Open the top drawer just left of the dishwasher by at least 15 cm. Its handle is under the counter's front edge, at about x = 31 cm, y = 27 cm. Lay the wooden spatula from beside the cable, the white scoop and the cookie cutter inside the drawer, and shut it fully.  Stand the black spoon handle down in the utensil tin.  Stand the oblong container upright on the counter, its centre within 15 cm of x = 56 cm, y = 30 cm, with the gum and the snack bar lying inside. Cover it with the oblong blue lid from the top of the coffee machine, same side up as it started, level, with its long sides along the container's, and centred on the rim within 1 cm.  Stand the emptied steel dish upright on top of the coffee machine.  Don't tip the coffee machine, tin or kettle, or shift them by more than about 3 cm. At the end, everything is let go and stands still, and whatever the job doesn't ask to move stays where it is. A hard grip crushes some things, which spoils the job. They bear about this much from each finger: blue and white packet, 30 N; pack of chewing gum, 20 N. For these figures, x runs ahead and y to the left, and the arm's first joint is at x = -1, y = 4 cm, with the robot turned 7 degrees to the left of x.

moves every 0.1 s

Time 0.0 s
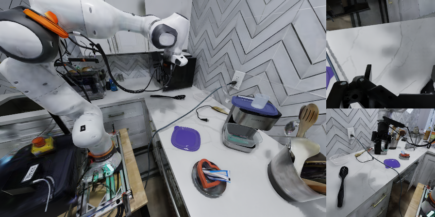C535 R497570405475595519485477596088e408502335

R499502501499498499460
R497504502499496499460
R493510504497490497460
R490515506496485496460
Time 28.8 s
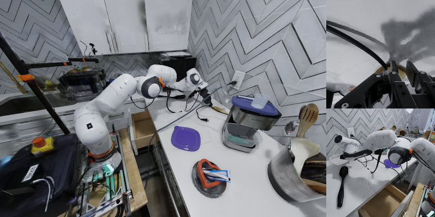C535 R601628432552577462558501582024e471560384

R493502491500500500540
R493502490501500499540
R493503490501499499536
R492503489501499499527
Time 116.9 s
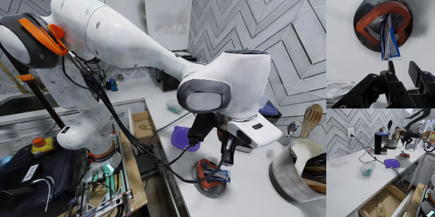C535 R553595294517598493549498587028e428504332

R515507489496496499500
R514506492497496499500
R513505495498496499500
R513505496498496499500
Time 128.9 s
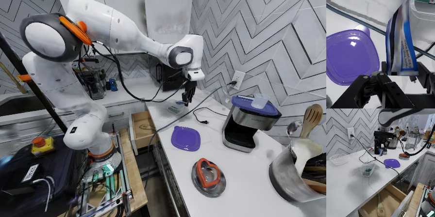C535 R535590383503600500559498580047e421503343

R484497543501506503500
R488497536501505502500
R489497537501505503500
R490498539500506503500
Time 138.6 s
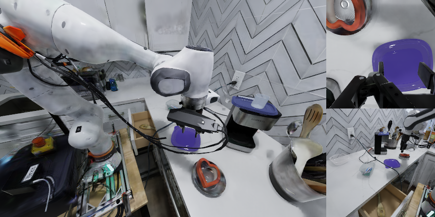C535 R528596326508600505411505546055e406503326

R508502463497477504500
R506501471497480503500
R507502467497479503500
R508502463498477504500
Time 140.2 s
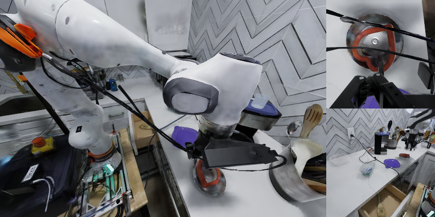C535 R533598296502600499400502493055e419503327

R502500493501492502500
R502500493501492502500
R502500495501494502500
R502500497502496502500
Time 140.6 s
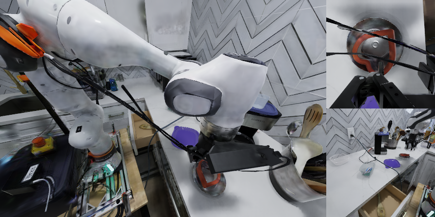C535 R533598294501600498401501488055e420503327

R501500500502497502500
R501500501502497502500
R501499502502497501500
R500499502502497501500
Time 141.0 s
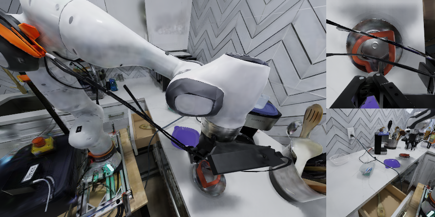C535 R533598293500600498401500487055e421503327

R501499502502498501500
R501500502
hold
hold
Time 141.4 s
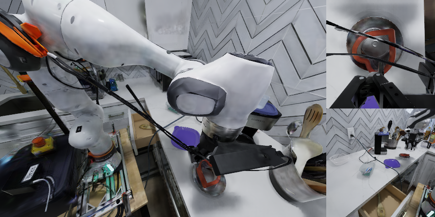C535 R533598294500600500401500485055e422504327

hold
hold
hold
hold
R499504499501500500481
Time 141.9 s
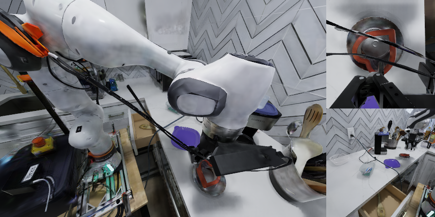C535 R534598294499600500401499485055e422504328

R500508499501499500481
R501519498500496500485
R503529498500494500494
R504538498499493499500
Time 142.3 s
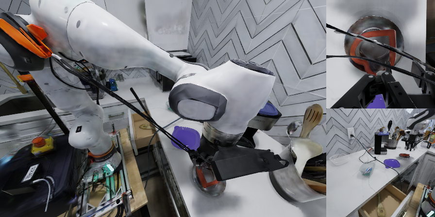C535 R533602293498600501402498482036e425504328

R505541497499493498500
R504534497499495498500
R503529498500496498500
R502524499500498498500
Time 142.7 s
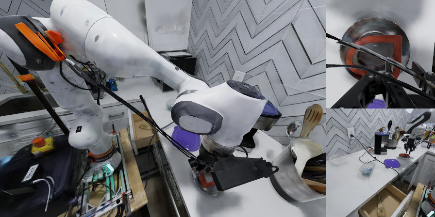C535 R534612293498600501403498477036e430505330

R502521500
R501516500
R501515500
R501513500
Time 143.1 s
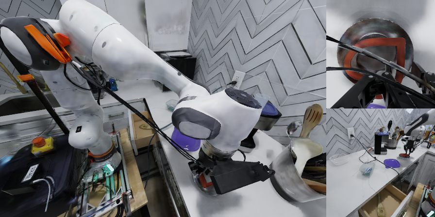C535 R535616293497600501403498476036e432505330

R501514500
R500514500
R500512500
R500511500
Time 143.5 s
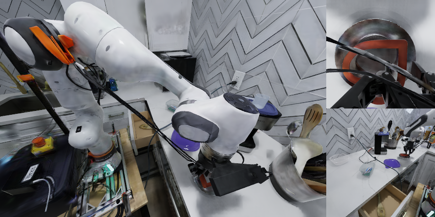C535 R535618292497600501403498476036e433506331

R500510500
R500508501
R500507501
R501505501
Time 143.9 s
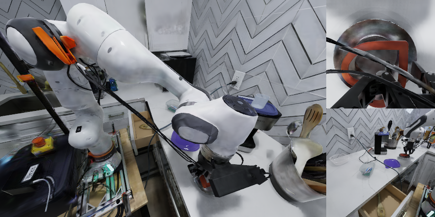C535 R534620292497600501403498476036e434506331

R501505501
R501504501
R500504501
R500504501
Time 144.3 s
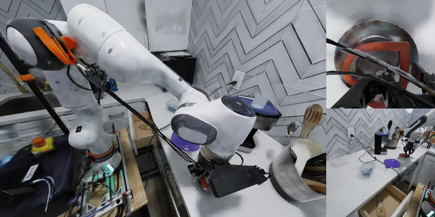C535 R535621292499600500403499476036e434506331

R499502501
hold
R499499502
R499498502
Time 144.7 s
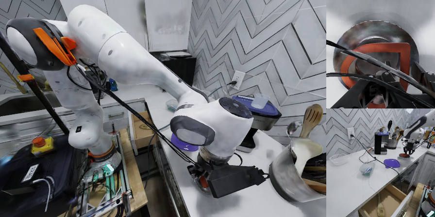C535 R535622292499600500403499476036e434506331

R499498502
R499498502
R499498502
R499498501
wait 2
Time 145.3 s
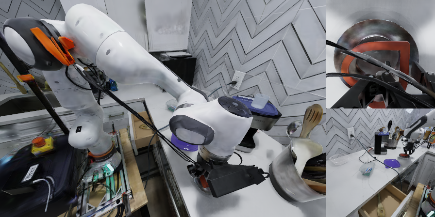C535 R535621293500600501403500476036e433506331

hold
hold
hold
R500501499499500500464
R500500499499500500464
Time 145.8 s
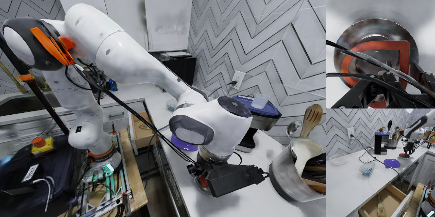C535 R535621293500600501403500476028e433506331

R500500499499499500467
R500500499499500500477
R500500499499500500486
R500500499499500500488
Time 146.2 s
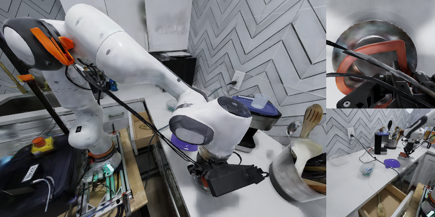C535 R535621293500600501403500476013e433506331

R501500498499500500488
R501500498499500500488
R500500499
hold
hold
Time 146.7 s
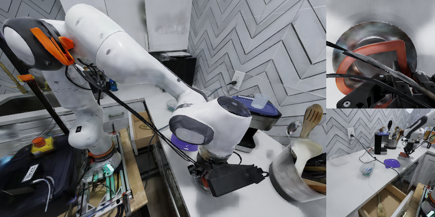C535 R535621293500600500403500475013e433506331

hold
hold
hold
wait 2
R499495500
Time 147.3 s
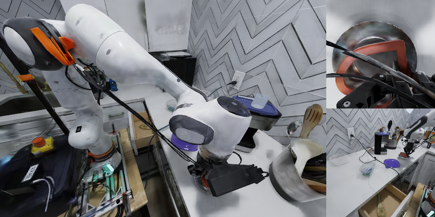C535 R535621293500600500403500476013e433506331

R499490501
R496477502
R494464504
R489455512501502501490
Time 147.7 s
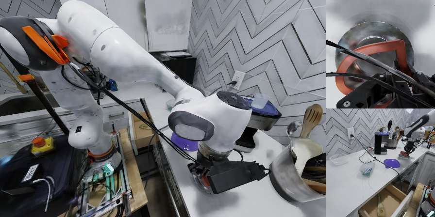C535 R535618292501600498403500476013e430505330

R486450519501504501490
R484459531499508500490
R483469539498511500490
R483481540498511501490
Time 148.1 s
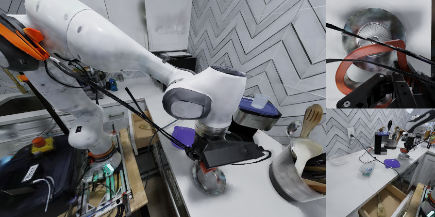C535 R532604300502600496401501484013e419503328

R482491543498512501490
R482497545497513501490
R482499547496515501490
R485499537497511501490
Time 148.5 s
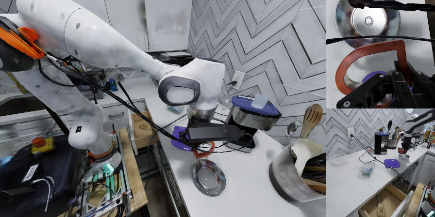C535 R529603312502600492400502496013e413503327

R485499537497511501490
R484498537497513501490
R483498542496515501490
R485498535497511501490
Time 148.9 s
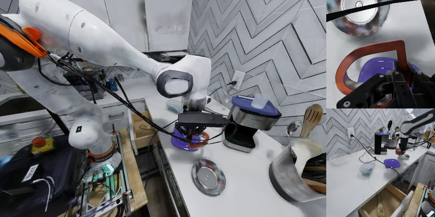C535 R526602325502599488401504510013e410503329

R485498536497511501490
R484498537497513502490
R483498541496515502490
R486498533496511502490
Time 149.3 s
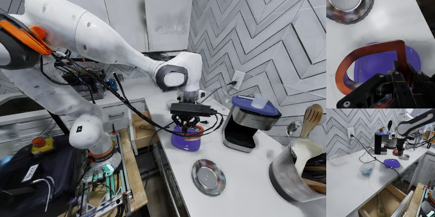C535 R523602337501599484403505523013e408502330

R486498534496511502490
R485498536496513502490
R484498541495515501490
R487498533496511502490
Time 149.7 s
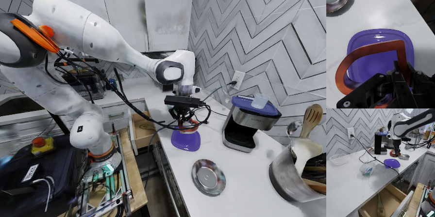C535 R520602348500598480407507535013e408502332

R488497535496511502490
R489497536495513502490
R489496541495515502490
R492497535496512503490
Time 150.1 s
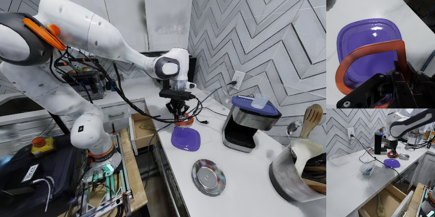C535 R516601359500597476412511546013e408502334

R493499537496512503490
R493500540495513504490
R491500546495515504490
R493500540496512504490
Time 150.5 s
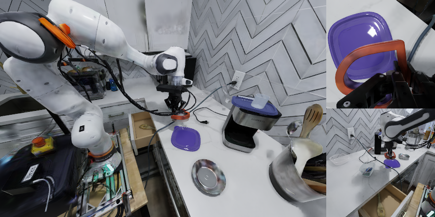C535 R513600369498596472419515556013e411502337

R493500542497513504490
R492500544497514504490
R490500549497516505490
R491500542497513505490
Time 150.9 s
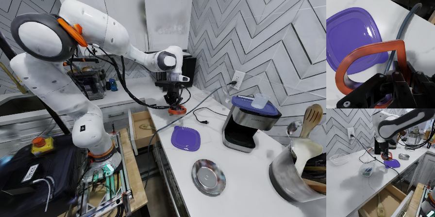C535 R511600380496595469427519566013e415503340

R487502542497513505490
R483503543496514504490
R480503544496515504490
R471506540496514502490
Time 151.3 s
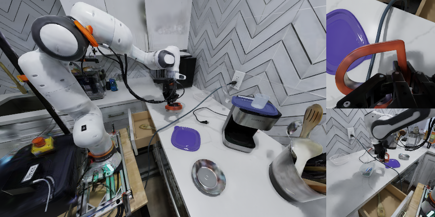C535 R508600389494594466435522573013e418503344

R464509535496513500490
R460511528496511500490
R454512520496510499490
R450514514496509498490
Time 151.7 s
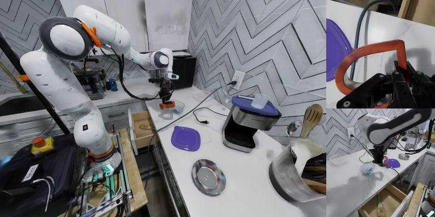C535 R497603400494592462446529579013e418503346

R447514509496508497490
R457510505497506498490
R457509504498506497490
R456511504498506496490
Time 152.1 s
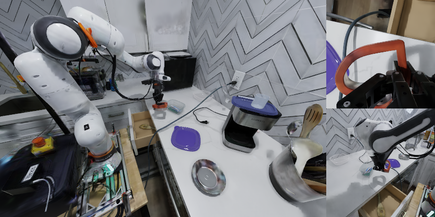C535 R487606402496591458452535580013e414503345

R452513506497507496490
R459511505498505497490
R458512506498505497490
R456512507498506497490
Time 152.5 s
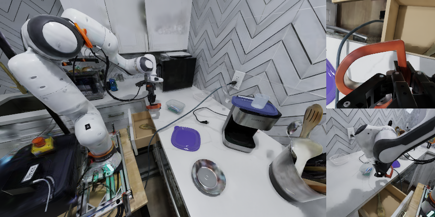C535 R474610403501589454459542581013e409503344

R451514508498507496490
R459511507499506498490
R459515506499505498490
R459519506500506498490
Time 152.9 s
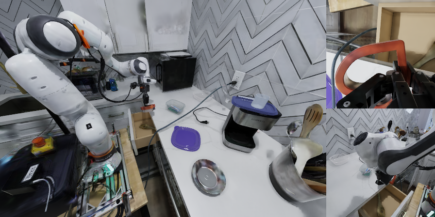C535 R465613405504588452466547582013e407503343

R458521506500506498490
R461530505501505500490
R467537503503504501490
R473539502504503503490
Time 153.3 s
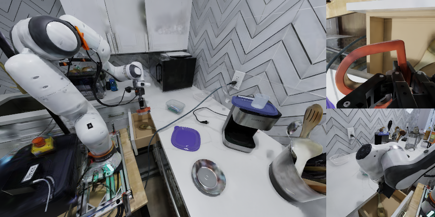C535 R455622407507588453471547583013e405503344

R480544501505503504490
R483548501506502505490
R485552501506502506490
R487539501504502506490
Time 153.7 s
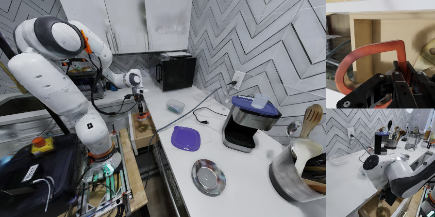C535 R453633407507591458472542586013e407503345

R489540501505502507490
R492542501506502506490
R494544500507502506490
R496548497508502507490
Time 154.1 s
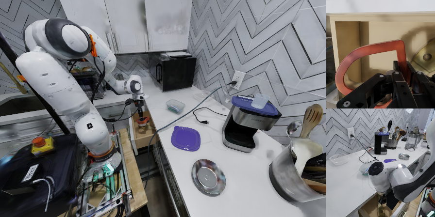C535 R451646407505594466471534589013e411503349

R498549497508501506490
R499542496507501506490
R500538496505500505490
R501534497504500505490
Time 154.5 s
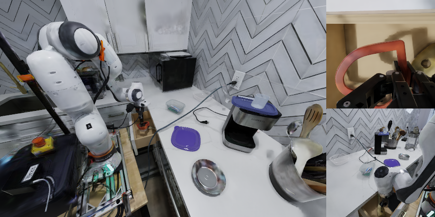C535 R451657406502596473471526592013e416504352

R501530498504499504490
R501525498503500504490
R501522498502500503490
R501519498
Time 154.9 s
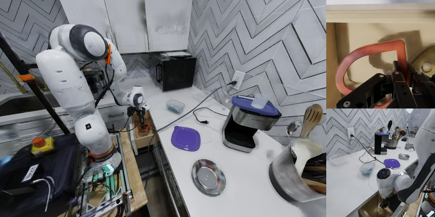C535 R451663406500598478469521593013e422506356

R501518498
R500517498500501503490
R500516498
R501515497
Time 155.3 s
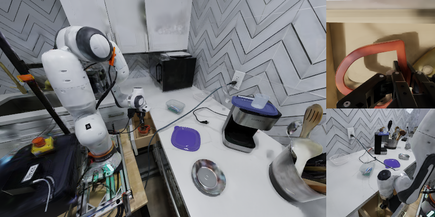C535 R451667406500598480469519593013e425507358

R501515497
R501512497
R501510498
R501508499
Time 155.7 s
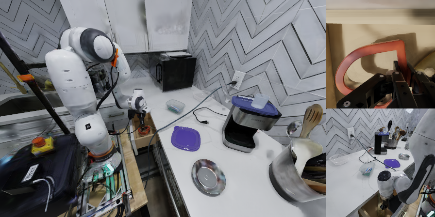C535 R451668406499598480469519593013e427507359

R502507499
R502506499
R502506499
R502505500
R501504501
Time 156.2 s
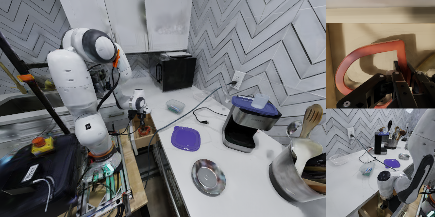C535 R451669405498598479470519593013e428508359

R500503502
hold
hold
hold
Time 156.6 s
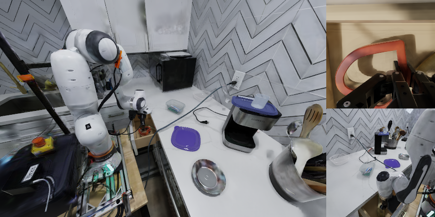C535 R451671405497598479470519593013e430509361

R499498499
R500498499
R500498499
R501498498
R501498498
R500498498
R500498499
R500498499
R500498499
R500498499
R500498499
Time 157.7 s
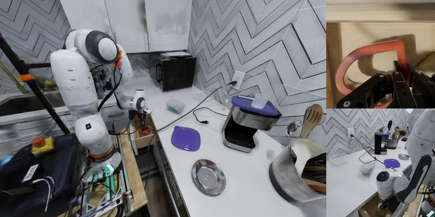C535 R451670406497598479469519593013e430509361

R500498499
hold
hold
hold
